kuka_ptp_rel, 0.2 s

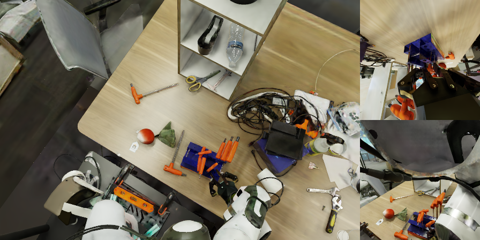R joints -69 39 20 -125 45 127 -154, 406 -208 98, 35 71 -61, -90 44 0, 23. Camera 251 -115 1345, 22 13 -97, 54 -84 1

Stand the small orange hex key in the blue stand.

PTP_REL {A1 0.30, A2 -2.45, A3 1.07, A4 -1.95, A5 -1.79, A6 3.30, A7 2.74}
GRIP(23.7)
